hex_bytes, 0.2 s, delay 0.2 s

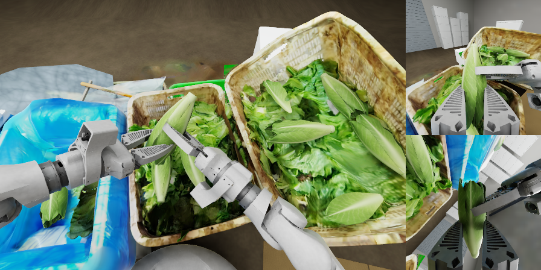R -75 422 292, -71 0 71, -40 -82 -40, 61. L -111 442 275, 62 49 61, 71 -2 -70, 57. Camera 1046, 1 84 55, 100 -1 0

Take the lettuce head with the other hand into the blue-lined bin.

8028087FE7FD8047FA2777FA8028018008008008EC
